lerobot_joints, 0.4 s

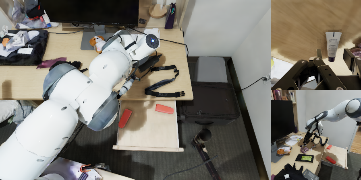R joints -29 66 21 -70 15 142 -87, 771 -133 38, 27 38 -88, -81 59 0, 43. Camera 136 -326 928, 43 11 -89, 25 -97 0
{"j1.pos": -29.4, "j2.pos": 66.4, "j3.pos": 20.5, "j4.pos": -69.9, "j5.pos": 14.9, "j6.pos": 142.3, "j7.pos": -86.7, "grip.pos": 49}

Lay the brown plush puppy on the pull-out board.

{"j1.pos": -27.0, "j2.pos": 55.2, "j3.pos": 20.9, "j4.pos": -82.4, "j5.pos": 14.8, "j6.pos": 147.7, "j7.pos": -81.2, "grip.pos": 100}
